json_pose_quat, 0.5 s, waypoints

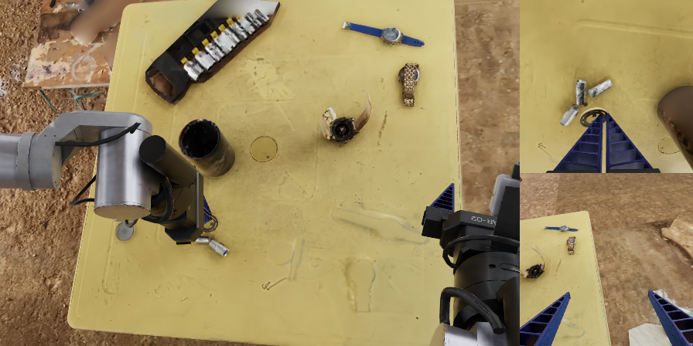R 440 -203 166, 80 16 -57, 18 -98 -2, 103. L 285 204 37, 0 0 -100, 89 46 0, 7. Camera 209 -135 857, 20 32 -93, 40 -89 -22
{"right": {"position": [0.440, -0.203, 0.166], "rotation": [0.050, -0.884, -0.075, -0.459], "gripper": 0.103}, "left": {"position": [0.285, 0.204, 0.037], "rotation": [0.000, 0.522, 0.853, 0.002], "gripper": 0.007}}

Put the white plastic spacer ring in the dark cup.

{"left": {"position": [0.388, 0.248, 0.152], "rotation": [0.032, 0.742, 0.669, 0.024], "gripper": 0.000}}
